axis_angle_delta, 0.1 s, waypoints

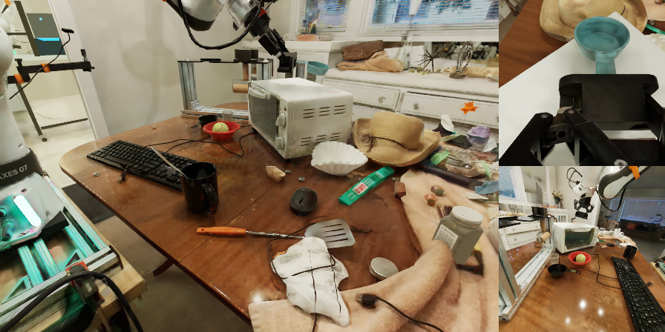R 729 -159 297, 35 -59 -73, -91 -41 -11, 57. Camera 15 -639 366, 65 59 -47, 67 -75 -2

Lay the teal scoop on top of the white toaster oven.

position: -1.6 -3.3 -4.7; rotation: -0.78 0.28 0.56 7.9; gripper: 1.7
